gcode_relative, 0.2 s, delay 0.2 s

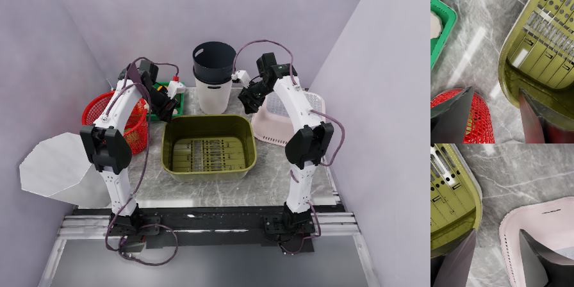R 450 -159 214, 29 45 -84, 89 -45 6, 56. L 419 192 191, 21 -43 -88, -82 -56 7, 58. Camera -124 7 864, 51 -3 -86, -2 -100 2

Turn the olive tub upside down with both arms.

T1 G91 G1 X0.8 Y1.3 Z-0.1 A0.1 B0.5 C0.1 S56.2
T2 G91 G1 X-0.5 Y1.1 Z-0.1 A0.0 B0.0 C0.0 S58.8
